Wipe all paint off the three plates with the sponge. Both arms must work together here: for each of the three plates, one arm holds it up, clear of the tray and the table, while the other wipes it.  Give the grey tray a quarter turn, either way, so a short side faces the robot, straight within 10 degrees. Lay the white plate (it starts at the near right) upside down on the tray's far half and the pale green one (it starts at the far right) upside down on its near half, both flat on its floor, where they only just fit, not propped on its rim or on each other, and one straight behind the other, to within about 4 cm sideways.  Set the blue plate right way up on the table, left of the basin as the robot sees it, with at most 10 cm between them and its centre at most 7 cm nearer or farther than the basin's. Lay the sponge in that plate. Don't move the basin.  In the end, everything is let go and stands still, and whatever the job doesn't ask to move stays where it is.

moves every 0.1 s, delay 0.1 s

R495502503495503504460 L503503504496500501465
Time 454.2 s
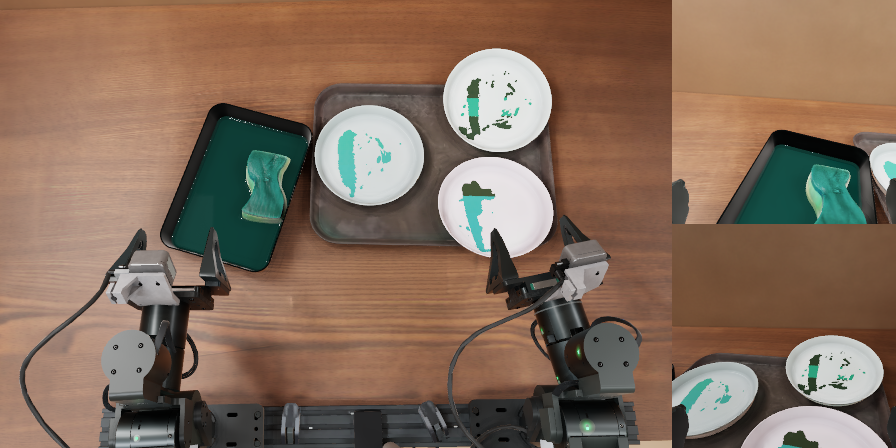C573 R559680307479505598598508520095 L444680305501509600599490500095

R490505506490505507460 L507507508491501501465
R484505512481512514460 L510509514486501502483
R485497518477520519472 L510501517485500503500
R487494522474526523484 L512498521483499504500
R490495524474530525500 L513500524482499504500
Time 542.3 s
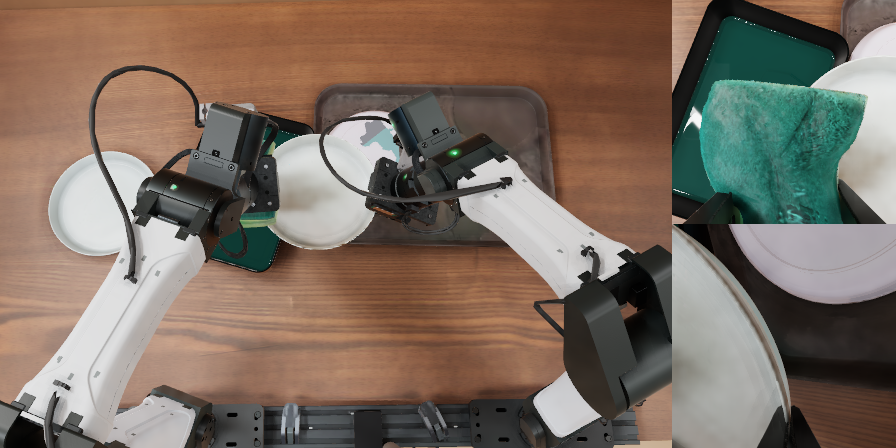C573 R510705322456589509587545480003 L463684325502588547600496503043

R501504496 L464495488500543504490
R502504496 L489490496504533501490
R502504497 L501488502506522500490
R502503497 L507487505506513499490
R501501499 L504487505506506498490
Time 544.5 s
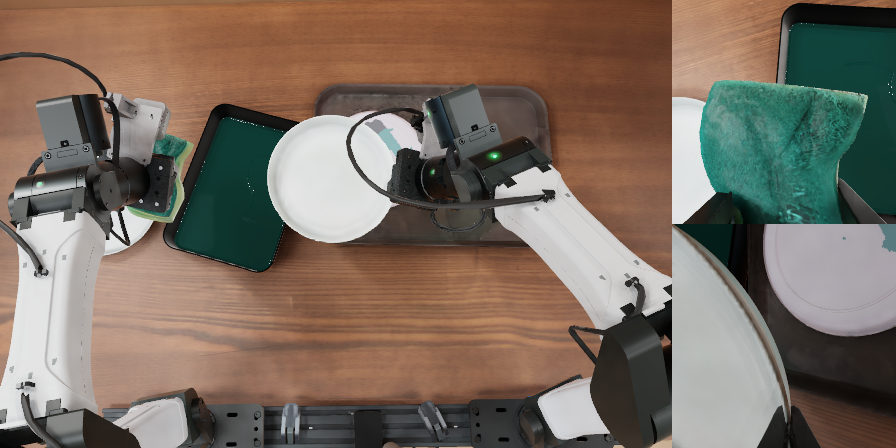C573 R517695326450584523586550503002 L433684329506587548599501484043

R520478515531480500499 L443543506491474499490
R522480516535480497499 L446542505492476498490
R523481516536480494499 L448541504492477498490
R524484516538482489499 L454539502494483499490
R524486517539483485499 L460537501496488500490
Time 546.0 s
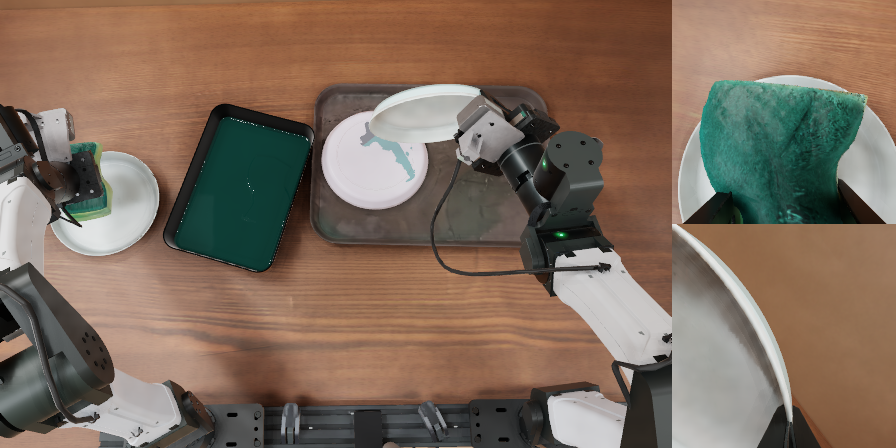C573 R546673352469517594557424532002 L397707335488589544597501524043

R533524517514516458499 L504518490495501497490
R531525516512517460499 L503512493497501498490
R529525514509517463499 L502505496
R526526512506516466499
R519531507501512477499
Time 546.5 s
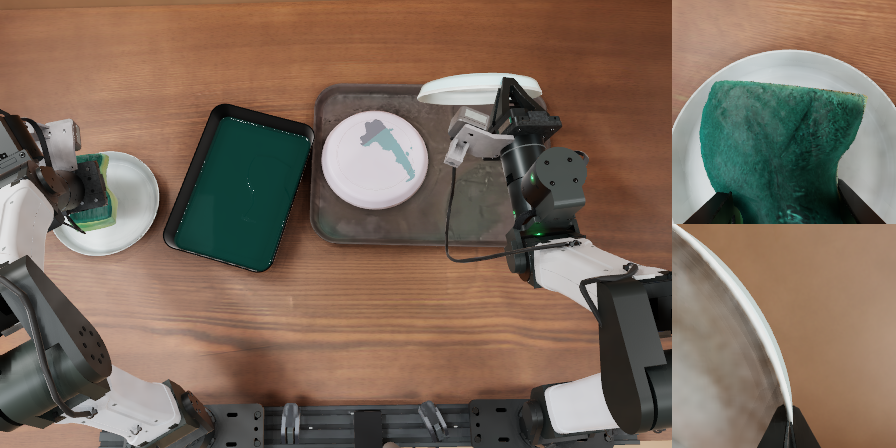C573 R556676358491500600516401501002 L398711333490591540597500523043

R513536503498508486499
R508535501496505493499
R506532500495503497499
R504522500496502499499
R504516500497502500499
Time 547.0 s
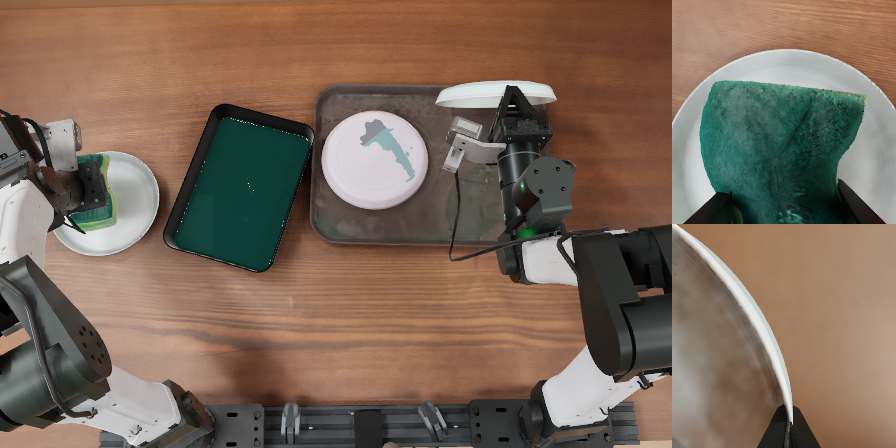C573 R559684360498499600500400499002 L398711332491591540597500523043

R504513500
R504513500
R503513500
R503513500
R503511500
R502506500
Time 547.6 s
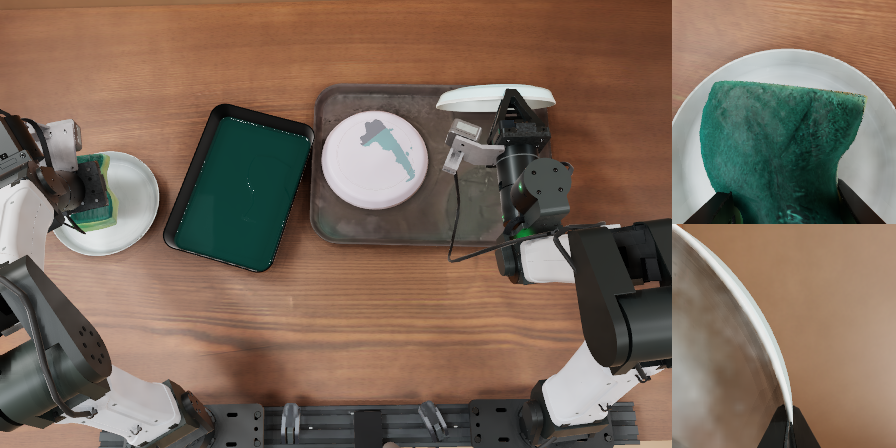C573 R559686360499501600500400501002 L398711332491591540597500523043

R501502500
hold
hold
hold
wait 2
R500499493498501501540 L500504500
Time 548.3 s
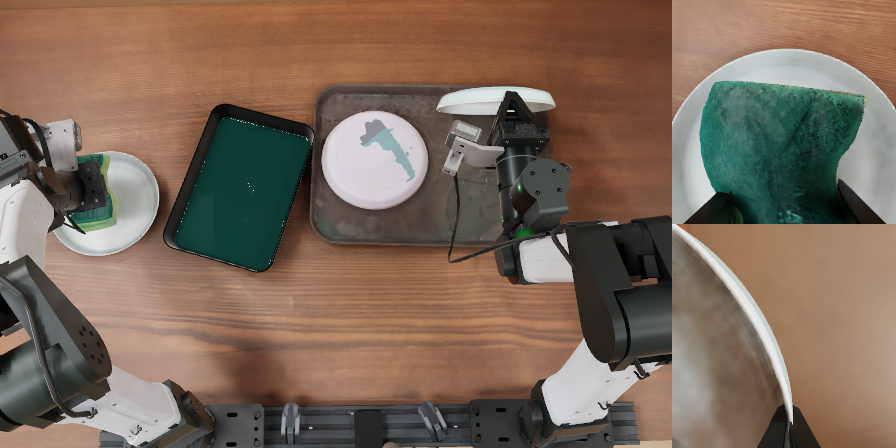C573 R559687360499501600500400501002 L398711332491591540597500523043

R499498485495502500540 L499508501
R498497479493501500540 L499514501
R498488479495501501520 L498519502
R496490481494500501510 L499521501
R496495483493500501500 L499521501
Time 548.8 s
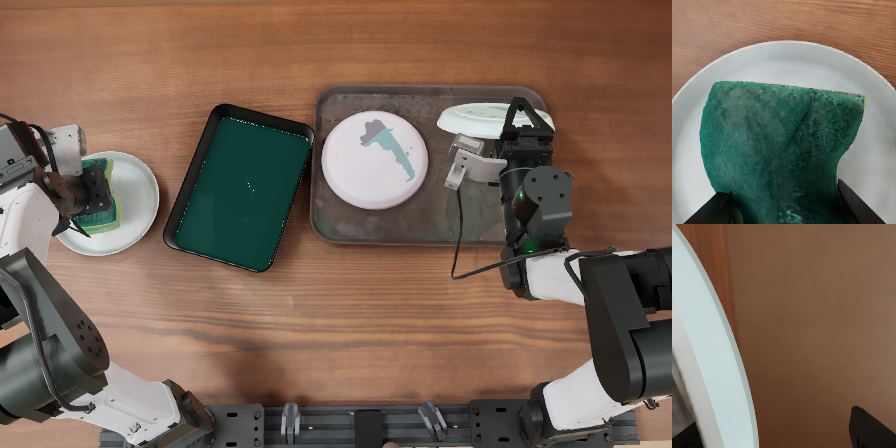C573 R561690353502514599500401514059 L398716332491591540597500523043

R496502484492499501500 L499518502
R496509484492499501500 L499517502
R495515483490499501500 L499514501
R495518483489499501500 L500511501
R495517485489499502500 L499506501
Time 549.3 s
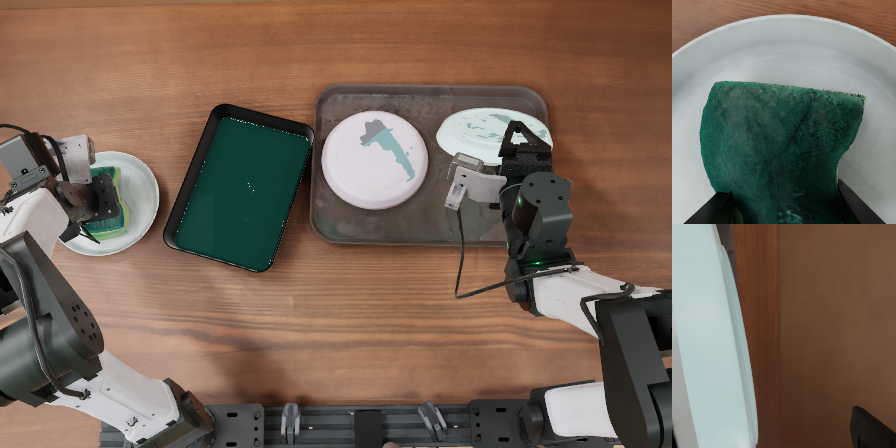C573 R561698346503532595500405532060 L398724332491591540597499523043

R495518486489499502500 L499502502
R494520487488499502500 L499501502
R494522488488499502500 L499501502
R494523491487499502500 L499501502
R494526493486498502500 L499501502
